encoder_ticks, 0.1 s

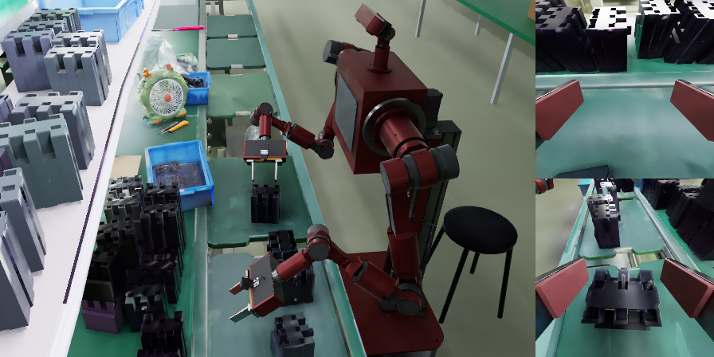R joints 107 -89 -80 -104 59 110 -64, 333 -136 179, 10 82 -56, 99 -14 -2, 76. L joints -76 -87 111 -137 18 74 -16, 469 420 144, 78 -1 -63, -2 -100 -1, 91. Camera 473 1313 1171, -9 -82 -56, -99 10 0
3264,1039,1135,864,2722,3295,1322,76,1186,1063,3309,486,2249,2894,1868,91

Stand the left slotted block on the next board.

3366,1024,1027,785,2538,3400,1498,92,1188,1060,3311,487,2254,2891,1869,91
